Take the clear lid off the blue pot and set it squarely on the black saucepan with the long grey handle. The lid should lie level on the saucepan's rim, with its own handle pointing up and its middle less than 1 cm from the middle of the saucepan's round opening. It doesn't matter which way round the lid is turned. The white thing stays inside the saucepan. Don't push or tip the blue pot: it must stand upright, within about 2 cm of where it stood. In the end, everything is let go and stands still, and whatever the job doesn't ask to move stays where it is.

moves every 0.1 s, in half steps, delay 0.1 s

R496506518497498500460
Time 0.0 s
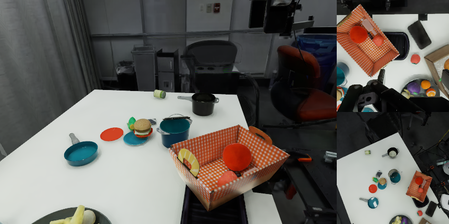C529 R531512318503600496481497402087e648438331

R492514533496498501460
R485524559491496502460
R479532578490494503469
R475536589487492502480
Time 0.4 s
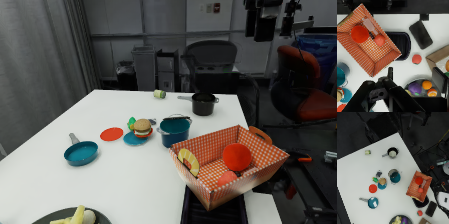C529 R530515325504600493482494402054e647438332

R481528564490494503490
R480528563490494503500
R477528562488492504500
R475532574486492505500
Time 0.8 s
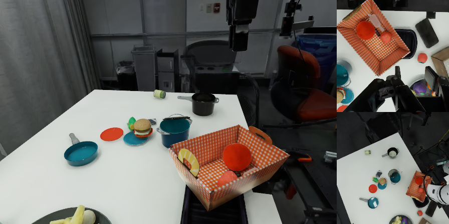C529 R528519336504599489485490402044e644437334

R477528562488494504500
R478530567488494504500
R475530569488494504500
R471532577486492505500
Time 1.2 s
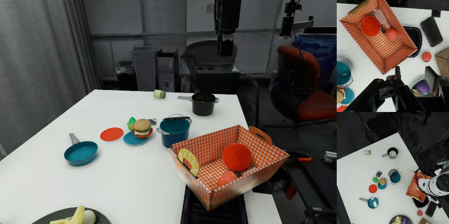C529 R526524346504599484488485402044e639437336

R474526565488494504500
R471526567488494504500
R466526571488494504500
R463530580486492505500
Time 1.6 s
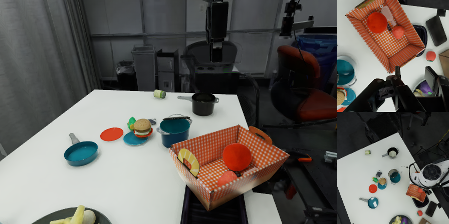C529 R524529355504598480490480403044e635437338

R466524568488494504500
R466526571488494504500
R464528575488494504500
R464532582488492504500
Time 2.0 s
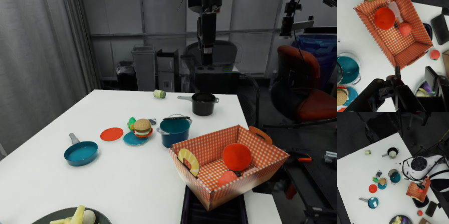C529 R522534367504596474493474404044e626438342

R467526570490494503500
R467530572488494504500
R467530572487492502500
R467534582487492502500
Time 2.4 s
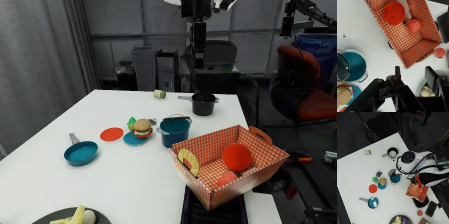C529 R518540377503595470496470405044e618439345

R473526568488492501500
R473528570486492501500
R471530572486492501500
R469534578484492502500
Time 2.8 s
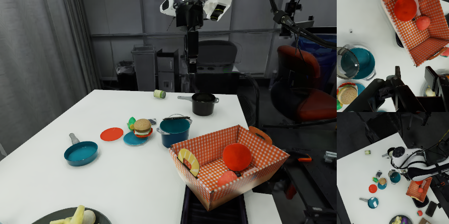C529 R516546388503594465499465406044e608443350

R473528568487492502500
R472532569486492501500
R471534572486492501500
R469538578486492501500
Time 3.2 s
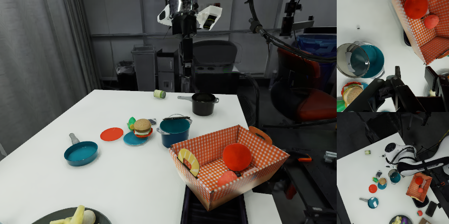C529 R514552398504592460501460408044e599448356

R473532568488492501500
R473536568488494501500
R472540569490494503500
R468544574490494503500
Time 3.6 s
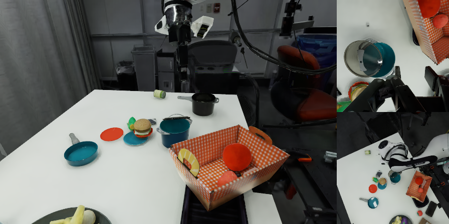C529 R511559408505590457503456410044e591455362

R473536563490494503500
R474544562492496503500
R471550562494496502500
R470556563494496502500
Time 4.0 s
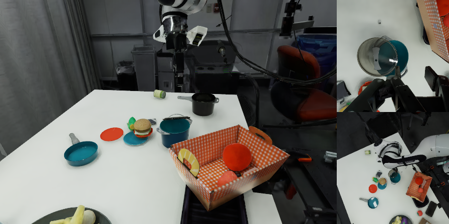C529 R509565416505589455504455411044e585462368

R473544550494496502500
R476546541495498504500
R477542532495498504500
R479538526495498504500
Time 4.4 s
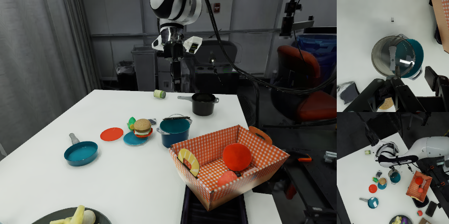C529 R507575423506589454504454411044e580471374

R481532524
R483524520
R484518515496498505500
R486514511496498505500
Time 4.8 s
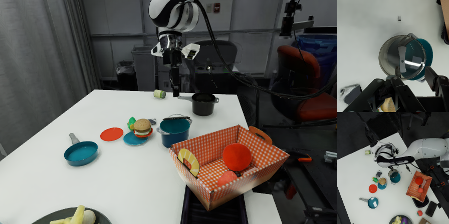C529 R507581426507589454504454411044e578476376

R486512508496500505500
R486512505
R486512505
R486512505499500506500
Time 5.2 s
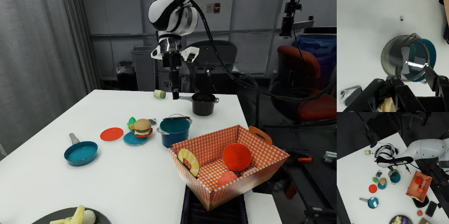C529 R507583425507588453504453412044e578477377

R485510506499500506500
R486506508499500506500
R486502508500500507500
R487500510500500507500
